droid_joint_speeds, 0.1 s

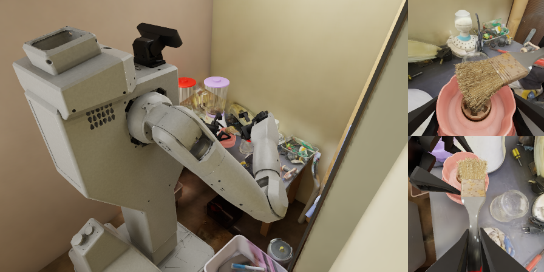R joints -27 -36 34 99 2 -46 63, 589 -91 180, 19 59 -79, 95 -31 1, 15. L joints 1 10 -16 -102 1 31 23, 605 29 139, 73 -57 -39, -62 -79 0, 83. Camera -423 -666 964, 63 53 -56, 64 -77 0

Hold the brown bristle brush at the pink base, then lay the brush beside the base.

[0.04, -0.08, -0.06, 0.05, -0.03, 0.02, 0.02, 1.00, -0.02, -0.03, 0.00, -0.01, 0.03, -0.09, -0.02, 0.53]
